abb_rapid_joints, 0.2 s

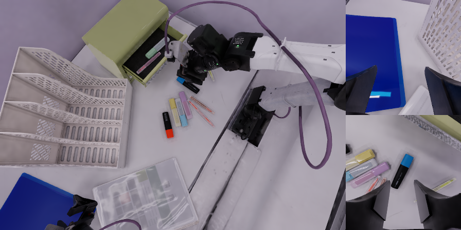R joints 5 65 42 -31 -5 -17, 274 -274 116, 58 15 -80, 38 -92 11, 44. L joints 4 86 12 63 2 -7, 359 320 96, 98 2 -19, 5 -99 12, 87. Camera 150 21 736, 14 -21 -97, -85 -53 -1
T_ROB_R: MoveAbsJ [5.3,64.8,42.1,-30.7,-5.0,-17.0], vmax, fine, tool0;
T_ROB_R: g_MoveTo 43.6;
T_ROB_L: MoveAbsJ [3.7,85.7,11.8,63.1,2.3,-6.7], vmax, fine, tool0;
T_ROB_L: g_MoveTo 86.8;

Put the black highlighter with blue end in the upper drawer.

T_ROB_R: MoveAbsJ [9.3,57.3,28.4,-18.6,6.0,3.2], vmax, fine, tool0;
